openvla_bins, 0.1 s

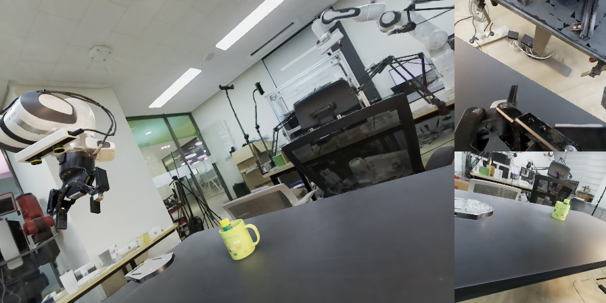R -326 154 484, 33 82 -48, -89 43 13, 89. Camera 281, -44 -90 5

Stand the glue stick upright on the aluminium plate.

136 130 136 120 122 128 255
